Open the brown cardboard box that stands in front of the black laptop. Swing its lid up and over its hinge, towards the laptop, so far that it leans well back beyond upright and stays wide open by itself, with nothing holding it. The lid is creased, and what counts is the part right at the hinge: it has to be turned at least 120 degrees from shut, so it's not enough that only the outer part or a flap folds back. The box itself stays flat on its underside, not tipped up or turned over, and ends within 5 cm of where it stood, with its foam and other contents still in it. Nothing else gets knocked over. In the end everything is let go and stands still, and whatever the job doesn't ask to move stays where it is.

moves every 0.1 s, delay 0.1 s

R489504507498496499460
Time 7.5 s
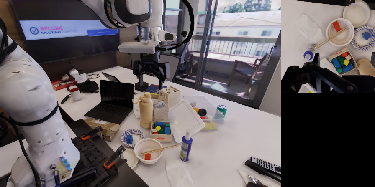C526 R507558376500600493420504560088e409450325

R479508515497493498460
R459516528494486495460
R444521538492480493460
R433525543490477491460
R428526544490475489460
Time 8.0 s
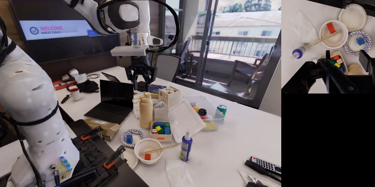C526 R495564385503599486412509547049e408450326

R428526543490475489460
R430526542490475489466
R432527541490475489476
R434529543490475489486
R434532545490475490500
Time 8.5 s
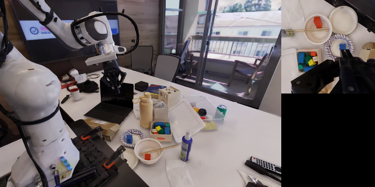C526 R467574403520595477404524513002e406450328

R433535547489475491500
R433536549489475492500
R432537553489475492500
R431539554488476493500
R429541553487476493500
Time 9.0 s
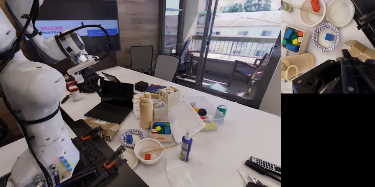C526 R440586419541588476410535476000e410449345

R428543552486477493500
R427545552487477493500
R427548551487478493500
R427550550487478492500
R427553547487478491500
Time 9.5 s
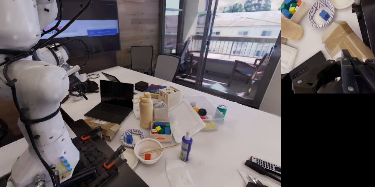C526 R413599435556580480427536442000e416458377

R427556545488477491500
R429560541488477491500
R432563537488477490500
R438567529488478490500
R442570523489479491500
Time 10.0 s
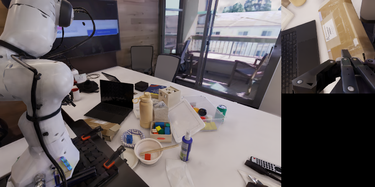C526 R385619447568572489453532417000e406482404

R457562514492486493500
R470552507496493495500
R485531508498497496500
R496514511499499497500
R501502512
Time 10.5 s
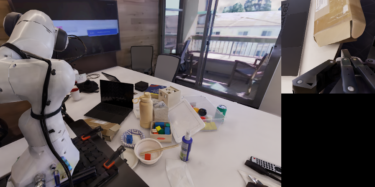C526 R370639447573568493467527409000e391504412

R502497512
R502496509
R502497507
R502498505
R501500503
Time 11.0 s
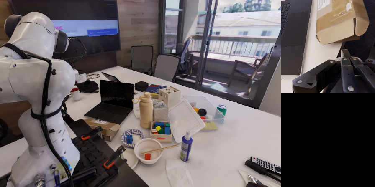C526 R370639450574567493467527409000e391506413

hold
hold
hold
hold
hold
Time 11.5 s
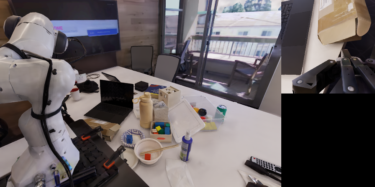C526 R370639450575566494468527409000e390507413

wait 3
R504511498
R508523496
R513535494501499500500
R516544493
R517545492
R517541491
R517531492502501502500
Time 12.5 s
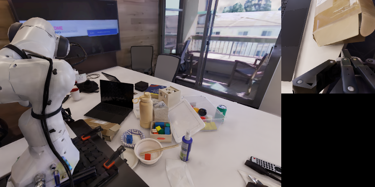C526 R377651449576565495471527408000e390512414

R516522492502501502500
R515509492502501503500
R514499491502501503500
R510488492503501503500
R508479494503501503500
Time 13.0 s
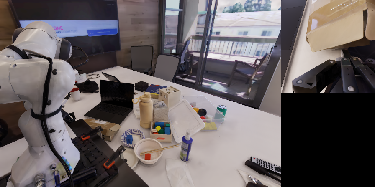C526 R383657447577564495472527408000e391515415

R505469497504501503500
R504462499504501503500
R505457503505502503500
R506455505506502502500
R510455512507502501500
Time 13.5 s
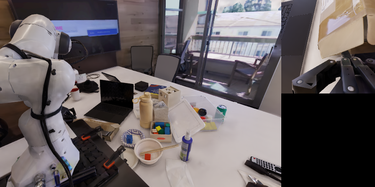C526 R385648451577564498473530409000e393508414

R512456517508503500500
R516463525509502500500
R519469532510502500500
R522481536510500501500
R522491538510500503500
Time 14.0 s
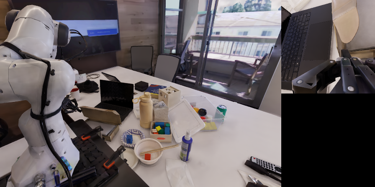C526 R389636462578563504473539412000e395500412

R519504536509499505500
R517512533508499506500
R513518527506499507500
R509522522505499507500
R504519513504500506500
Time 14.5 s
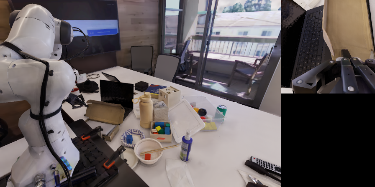C526 R396636475576564512475546415000e398499413

R501515506503500505500
R498511501502501504500
R497508500502501504500
R497507499502501504500
R497507499502501504500
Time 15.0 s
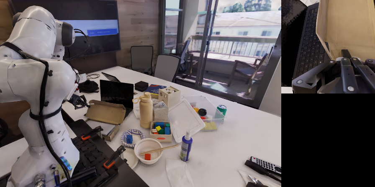C526 R397638478575565514475547415000e399501414

R498506499501501503500
R500504498
R500503498
R500501498
R500500498
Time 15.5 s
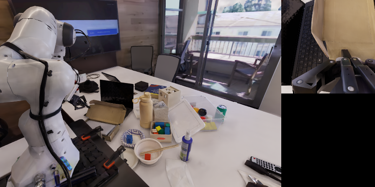C526 R397640478573567514473547416000e400502414

R500499498
R499499498
R499499498
R500499498
hold
R501498499
R501498500
R501498500
R501498500
R501498500
R501498500
R501498500
R501498500
hold
R494484492
R488469484
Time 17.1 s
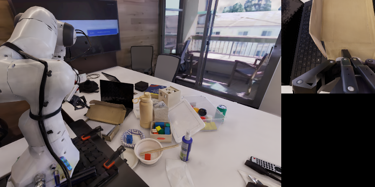C526 R397640477573567514473547416000e400501414

R480452477500501500540
R474440472500501500540
R475439473500502500540
R477443475499502500540
R487461480499502499540
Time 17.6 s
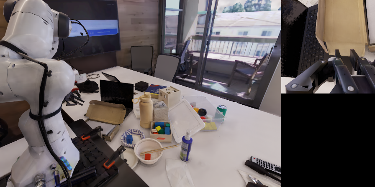C526 R388625472572568516473548417027e399491409

R494478486498501499540
R499492489497501499540
R500499491497501499537
R500500493497502500528
R499499495497502500518
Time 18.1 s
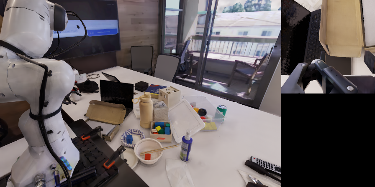C526 R386618469572567516473549417073e399484405

R499498497498501500509
R499497500
R499497501
R499498502
R499499502
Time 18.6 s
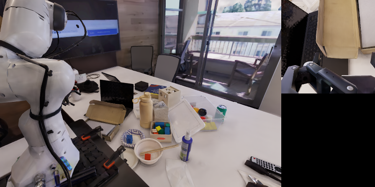C526 R386618468573567514472547416087e399484405

R499500502
hold
hold
hold
hold
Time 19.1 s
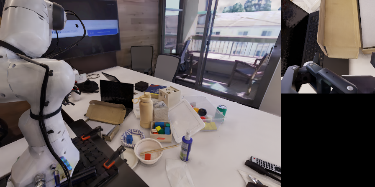C526 R386617468573567514473547416087e398484404

hold
hold
hold
hold
hold
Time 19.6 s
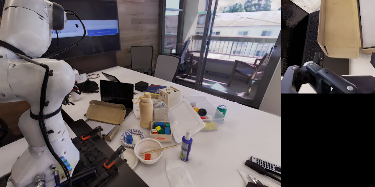C526 R386617468573567514473547416087e398484404

hold
hold
hold
hold
hold
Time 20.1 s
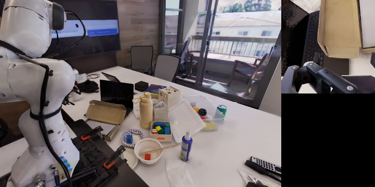C526 R386617468573567514473547416087e398484404

done
